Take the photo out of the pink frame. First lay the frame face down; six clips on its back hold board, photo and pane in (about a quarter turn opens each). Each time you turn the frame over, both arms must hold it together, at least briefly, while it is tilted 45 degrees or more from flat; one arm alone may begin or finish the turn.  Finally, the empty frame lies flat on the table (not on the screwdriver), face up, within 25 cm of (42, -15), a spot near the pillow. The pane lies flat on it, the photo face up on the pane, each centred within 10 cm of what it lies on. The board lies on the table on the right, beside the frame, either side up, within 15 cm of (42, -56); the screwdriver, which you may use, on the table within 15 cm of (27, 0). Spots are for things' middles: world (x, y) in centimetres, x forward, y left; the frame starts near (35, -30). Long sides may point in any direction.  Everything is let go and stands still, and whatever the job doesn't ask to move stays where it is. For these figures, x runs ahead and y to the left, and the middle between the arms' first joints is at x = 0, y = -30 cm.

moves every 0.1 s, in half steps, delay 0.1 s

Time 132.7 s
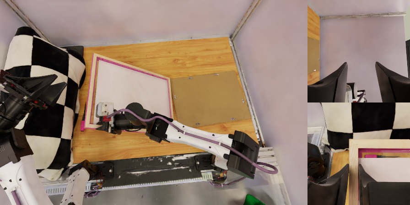C572 R443644277400508495496506600014 L428601304551502586503400501044

R550384487507492551490
R558386488507494551490
R564388489507494553490
R560402488509494549490
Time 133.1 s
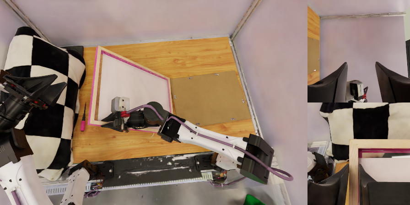C572 R452634278400491495495506600014 L428601304551502586503400501044

R568406489507494549490 L527512507501500492500
R573410490507496549490 L553524514502500482500
R567424491508496543490 L557526514502500480500
R571428491508496543490 L562524519502496476500
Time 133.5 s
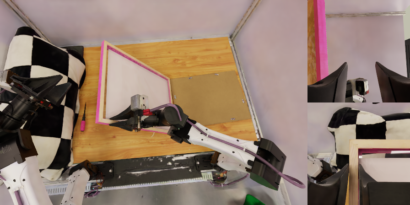C572 R462627277403475494492506600014 L435606304554501584498400503044

R573434496508498543490 L555516528507490475500
R561448492508498537490 L545514527506490479500
R561452494508498535490 L547516527507490475500
R553460497507500531490 L539508528508488477500
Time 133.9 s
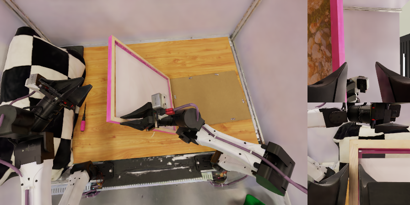C572 R472621278407463494491506599014 L445610307555497584488401504044

R553466497507500529490 L539510526508488477500
R539470496506502523490 L528502517508490481500
R523474496506502519490 L518496518510488483500
R510480497505502513490 L514496516510488485500
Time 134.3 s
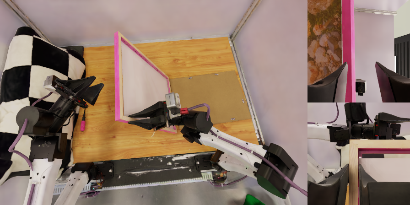C572 R478619278411455493490504599014 L451613309552491585480402502044

R504484498505504511490 L521502514507492487500
R502486498505504509490 L519506512505494486500
R502486500505504509490 L513506513505494488500
R502486500505504509490 L513506511505496488500
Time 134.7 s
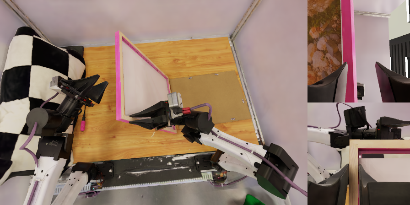C572 R478619278411454493489504599014 L455613311550488586475403500044

R502488500505504509490 L515506510505496490500
R500490502505504507490 L515506508503498490500
R498494500506504505490 L514506505503498490500
L508502505503498492500
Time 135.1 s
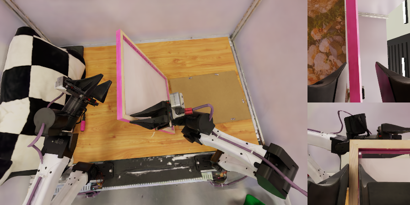C572 R479617278413451494490504599014 L457614312549486586472404500044

L504502502503498494500
hold
R498502504
L504504500
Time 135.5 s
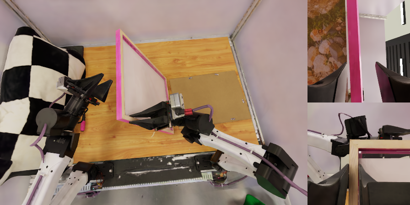C572 R478617278413451494491504600014 L457614312548485586471404499044

L504504500
L504504500
hold
hold
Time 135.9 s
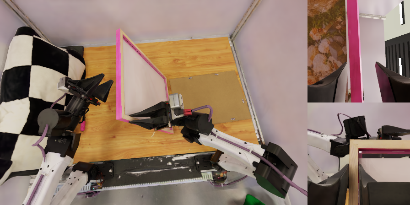C572 R478617278413451494491503600014 L457615312548484586470405499044

hold
hold
hold
hold
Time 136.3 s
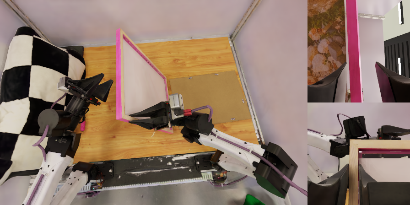C572 R478618278413451493491502600014 L457614312548483586470405498044

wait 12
L514506501501500490500
L526510503502500482500
L526508503502498482500
L518494504506496481500
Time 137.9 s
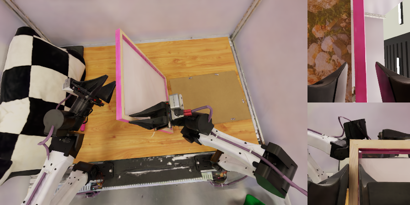C572 R478618278413451493491502600014 L462619312550484585466406503044

L508474503510492481500
L504470502512492483500
L506474503509494487500
L504472502509494491500
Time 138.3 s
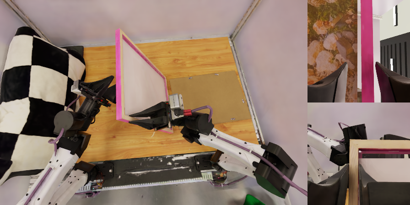C572 R478618278413451493491502600014 L465618313548480586460408501044

L502474502507496495500
L504474500506496497500
L506472501506496497500
L506470501506496497500
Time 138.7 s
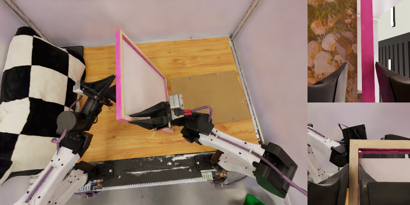C572 R478618278413451493491502600014 L466618313546480586459409500044

L504470500508498497494
L500470500508498497494
L500470500508500499495
R502496498 L502474498506500499500
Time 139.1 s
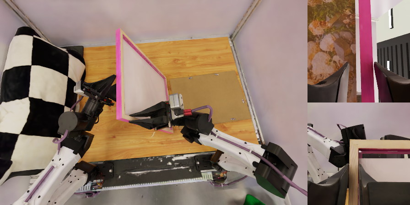C572 R478618278413451494491502600014 L466618313545479587458409499039

L502474498506500499500
L502474498506500499500
L500478498506500501494
L498482498504500500494
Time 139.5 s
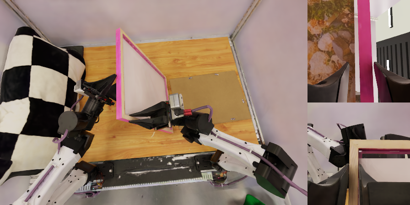C572 R478617278413451493492501600014 L467616313545477586458409498037

L498488498504500500495
R500504498 L498494500
R500506498
R500506498
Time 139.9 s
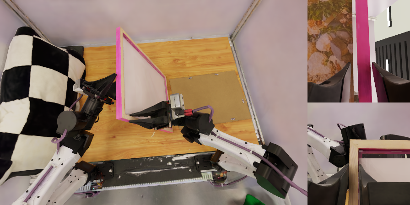C572 R478616278413451493492501600014 L467615313545477586457410498033

R500506500 L498498500502500500467
R500506500 L498498498502500500467
R500504498 L502502498500502502479
R500504498 L502504498500502502480
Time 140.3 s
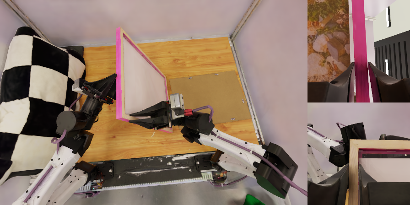C572 R478617278413451493492501600014 L466614313544476586457410496021

R500504498 L502504498500502502480
R500504498 L502504496500502502480
R500504498 L504504496
R500504498 L504504496
R500504498 L502504498
R500504498 L500504498
R500504498 L502504498
R500504498 L504504496
R500504500 L502504498
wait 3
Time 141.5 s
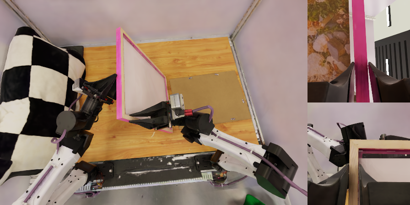C572 R479617278413451493492501600014 L466614313545476586458410497021

hold
R502502500498498500529
R506500501498498500529
R510498501498500500526
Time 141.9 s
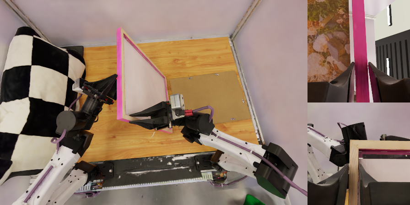C572 R480615277415449491491498600040 L468615312548476585460408497021

R509508509493500493500 L493498505499496494490
R510518517487500489500 L505490509498494498490
R514524524484502484500 L519480510500494502490
R523524527482502484500 L531472513499496506490
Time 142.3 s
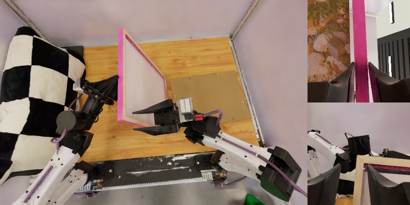C572 R484609275417445488491492599042 L468615312547477585460408497021

R530524525480500482500 L539464516501496510490
R527554547475504471508 L536462518503496510490
R521584569470508461508 L533462515503494508490
R510606579467512454506 L525464515503494506490
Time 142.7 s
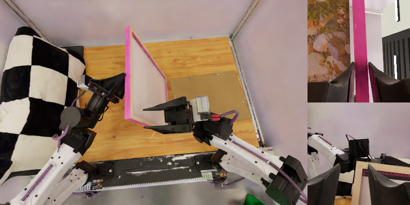C572 R493606277417445489495489599049 L475612313550480584466406498021

R507620587463512450508 L523462514503494506490
R509620585461514450507 L520460516505494507490
R513616584463514452506 L521458514505492507490
R517618584463516454508 L518458522508492505490
